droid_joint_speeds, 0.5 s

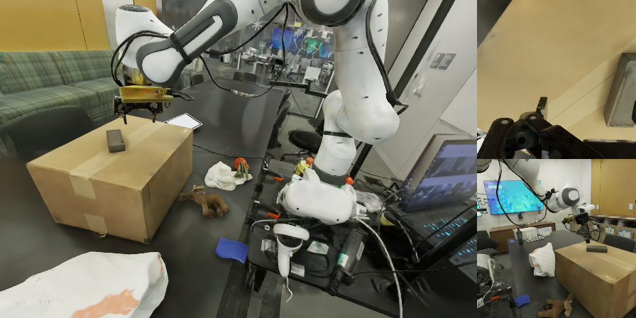R joints 24 25 -14 -103 -9 138 58, 688 110 363, 22 -15 -96, 64 77 3, 87. Camera 205 647 678, 16 -83 -53, -95 -28 16

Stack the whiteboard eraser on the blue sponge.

[0.03, 0.27, 0.03, 0.38, 0.04, -0.13, 0.06, 0.00]
